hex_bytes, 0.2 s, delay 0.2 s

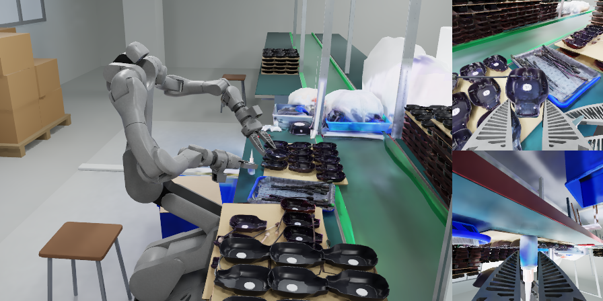R 118 771 1921, 73 34 59, -62 0 78, 34. L 193 715 1954, 51 63 -58, -75 0 -66, 62. Camera 829, 0 34 94, 100 0 0

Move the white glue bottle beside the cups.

82F7FF810800800800C1E800800800800800800CE9
